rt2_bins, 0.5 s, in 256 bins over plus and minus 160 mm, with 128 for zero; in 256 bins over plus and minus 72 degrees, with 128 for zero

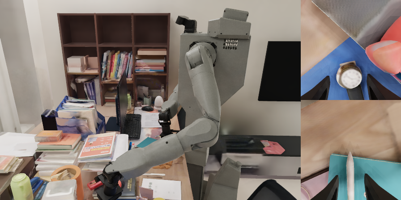R 184 111 26, -16 1 -99, 2 100 1, 36. L 281 723 24, 23 -11 -97, -40 -92 1, 51. Camera -221 1412 849, 36 -87 -34, -92 -38 0

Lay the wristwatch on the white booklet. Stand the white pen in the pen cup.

0 130 127 127 128 128 128 244 128 128 129 128 128 128 198
